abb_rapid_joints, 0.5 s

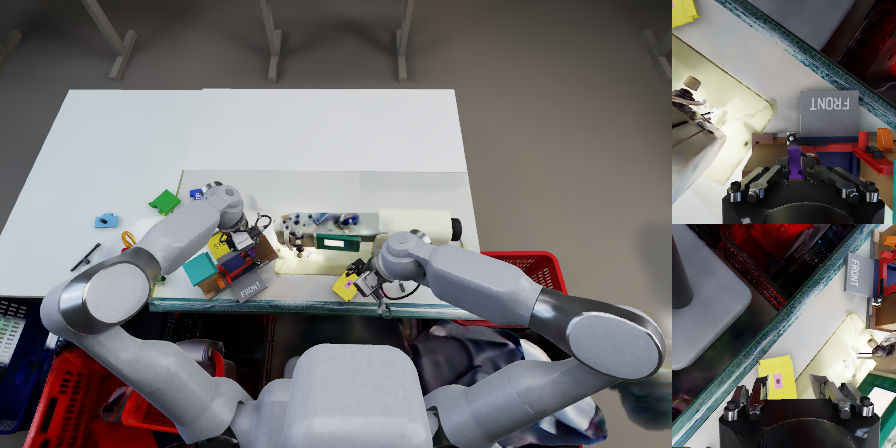R joints -91 -52 71 123 49 -5 -47, 345 -41 208, 9 33 -94, 70 66 29, 44. L joints 95 63 -43 -99 -30 -29 48, 458 271 144, 1 0 -100, -58 82 0, 13. Camera 59 -20 1171, 43 3 -90, 2 -100 -2
T_ROB_R: MoveAbsJ [-91.2,-52.2,71.1,122.9,49.5,-5.4,-47.0], vmax, fine, tool0;
T_ROB_R: g_MoveTo 44.5;
T_ROB_L: MoveAbsJ [94.6,62.6,-43.1,-98.7,-30.1,-28.8,48.2], vmax, fine, tool0;
T_ROB_L: g_MoveTo 12.7;

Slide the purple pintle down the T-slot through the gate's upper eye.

T_ROB_R: g_MoveTo 45.1;
T_ROB_L: MoveAbsJ [95.8,61.1,-44.4,-99.0,-28.8,-27.7,48.7], vmax, fine, tool0;
T_ROB_L: g_MoveTo 0.0;
